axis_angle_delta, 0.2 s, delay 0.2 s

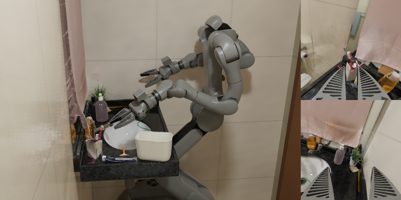R 362 -250 224, 93 3 -36, 14 -95 29, 119. L 554 277 162, 84 36 -40, 48 -84 25, 34. Camera 534 1786 836, -10 -93 -34, -99 10 0

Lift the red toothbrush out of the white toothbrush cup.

left position: 1.1 0.4 -0.5; rotation: -0.14 -0.91 0.38 0.2; gripper: 3.6
